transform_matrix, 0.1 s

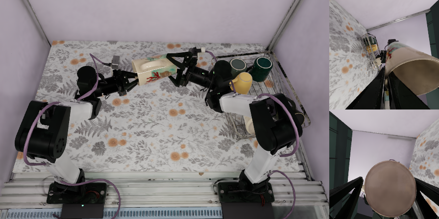R 379 -12 288, 33 93 15, 19 9 -98, 93. L 358 87 240, 34 -94 2, -24 -7 97, 7. Camera -187 37 939, 51 -5 -86, -1 -100 4
right matrix: 0.925 0.188 0.330 0.379 -0.351 0.087 0.933 -0.012 0.147 -0.978 0.146 0.288; gripper: 0.093
left matrix: 0.908 -0.242 0.342 0.358 0.335 -0.069 -0.940 0.087 0.251 0.968 0.019 0.240; gripper: 0.007

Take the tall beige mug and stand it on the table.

right matrix: 0.929 0.169 0.330 0.375 -0.344 0.062 0.937 -0.029 0.138 -0.984 0.116 0.278
left matrix: 0.916 -0.233 0.327 0.351 0.305 -0.126 -0.944 0.105 0.261 0.964 -0.044 0.239; gripper: 0.000
